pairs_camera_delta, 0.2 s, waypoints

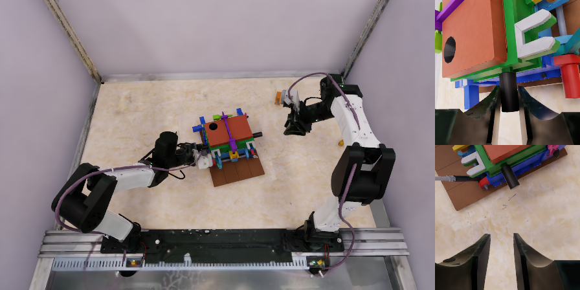R 236 -59 910, -72 19 67, 22 -85 47, 26. L -56 12 987, 78 -23 58, 14 97 19, 19. Camera 945, -3 -49 -87

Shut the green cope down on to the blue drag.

R: position x=+0 y=+0 z=+0 rotation rx=+0.0 ry=+0.1 rz=+0.0 grip=+1 | L: position x=-1 y=-18 z=-12 rotation rx=+14.7 ry=-0.6 rz=-1.9 grip=-1
